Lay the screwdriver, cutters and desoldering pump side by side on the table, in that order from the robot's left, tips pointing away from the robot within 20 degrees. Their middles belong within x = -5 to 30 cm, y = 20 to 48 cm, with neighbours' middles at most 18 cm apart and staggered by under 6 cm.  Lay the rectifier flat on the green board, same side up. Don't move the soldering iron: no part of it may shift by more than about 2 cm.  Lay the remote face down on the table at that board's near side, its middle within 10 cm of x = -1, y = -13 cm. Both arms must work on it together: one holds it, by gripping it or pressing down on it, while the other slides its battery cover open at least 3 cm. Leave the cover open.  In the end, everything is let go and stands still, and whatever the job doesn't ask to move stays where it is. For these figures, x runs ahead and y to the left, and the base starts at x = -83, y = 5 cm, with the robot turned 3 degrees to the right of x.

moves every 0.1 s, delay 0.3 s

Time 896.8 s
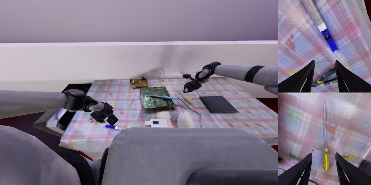C546 R601617366490597523591500540046e610528284 L455618303501600500445500416041e422507246

L529503487500482499500
L519503494500488499500
L512505496500493500500
L504503499
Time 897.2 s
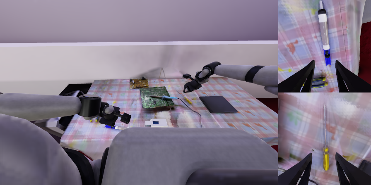C546 R601617366490597523591500540046e610528284 L467617297500600499480499402041e422508249

L502501499
hold
hold
hold
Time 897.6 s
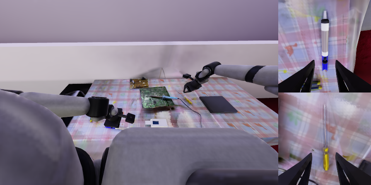C546 R601617366490597523591500540046e610528284 L471618296500600499489499401041e422511254

R501503501500500500481 L501504500
R502508501500499500481 L501508500
R501518503500498500490 L501518499
R498526506500497501500 L499525501
R495531507 L500530499
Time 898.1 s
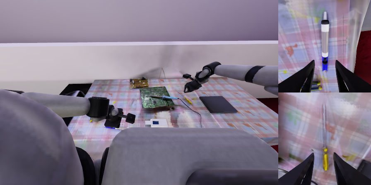C546 R602618366490597523591500540032e610529284 L471619296501600500489500401041e422512255

R493532508 L501531499500501499500e504517524
R493525507 L501526498e504513520
R493519506 L501519499
R495510505 L503510500
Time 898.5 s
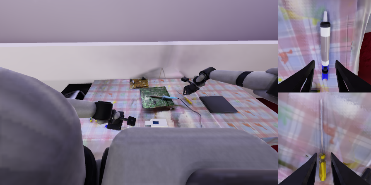C546 R603628368490597522591499542027e608534287 L471628296501600500489500401041e422517262

R496505505 L503507500
R497502503501499501473 L500503501500500500465
R498500503501499501473 L501501501500500500465
R498499502501500501485 L500500500500500500477
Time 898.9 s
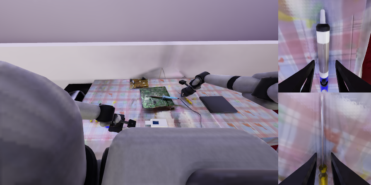C546 R602635369490597522590500543027e606539290 L471635295501600500488500401041e423521267

R499499501 L500500500500500500489
R498499502 L500500500500500500489
R499499502 L500500501500500500489
hold
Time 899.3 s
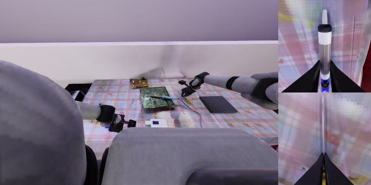C546 R602636370489597522590500543002e606540290 L472635295501600500488500401018e423522268

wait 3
R500495500 L500496500
R500491500 L500492500
R501480500 L499483500
R504470500 L499476500499499500490
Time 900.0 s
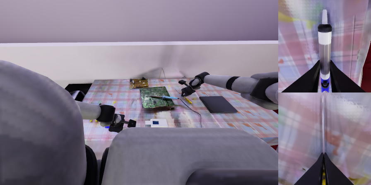C546 R601636370489597523590500543002e606539290 L472635296501600500488500401018e423521267

R505460501 L494476504500492500490
R504458501 L493478508500487500490
R497461496501498501498 L487485514500480500490
R490464492503496504498 L485492518501476500490
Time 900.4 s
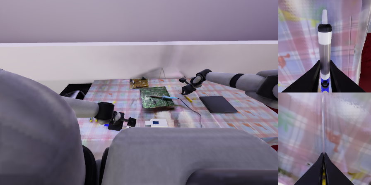C546 R600629370488596523590501543002e607536288 L472629296501600500490500401018e422518265

R477472481506493510498 L482498518501472501490
R468477475509491514498 L480502515499470501490e498508507
R461482468510489516498 L480502517499470500490e499507508
R458484466511487518498 L481500520500471501490
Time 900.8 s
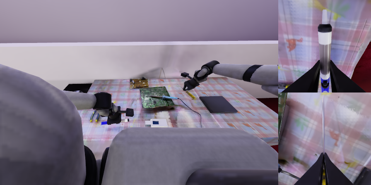C546 R596615369482595526588504547002e610527283 L468624303502600501518501402018e421517262

R454486464512486519498 L484499522500472500490
R455489462511487519498 L483501517499472500490
R454491461511487519498 L481502517499471501490
R453489464512486519498 L482501519500471501490
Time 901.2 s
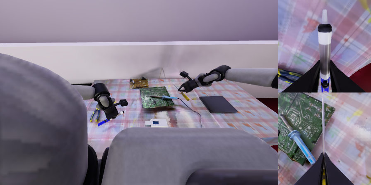C546 R577607358454582536576515563002e617521270 L460624311501600502558501418018e420520265

R452489463511486519498 L483501519500472500490
R451489462511486519498 L484500520500472500490
R450490462511485519498 L484500521500471500490
R449490462512485519498 L484495527502472501490
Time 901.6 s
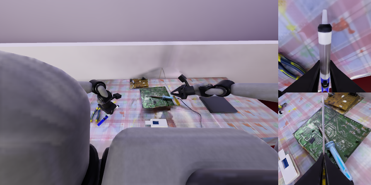C546 R557601344427558537557521579002e620521261 L453624319500600501586500449018e421523268

R448490462512485520498 L487492535505477502490
R443488460511484521498 L491498530504481502490
R444488461511484520498 L495512514502488501490
R444488461512484520498 L497520507501494501490
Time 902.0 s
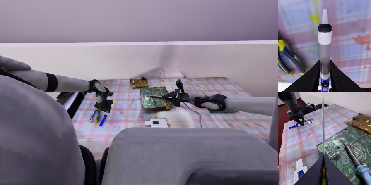C546 R538596331409530530536518592002e621527261 L446626324501600499599499488018e427518275

R450490465511485519498e492549516 L499521502
R455492469509487517498e489548514 L499519500
R469493478507491512498 L500511500e506503507
R478495483505493507498 L501506501e507499506
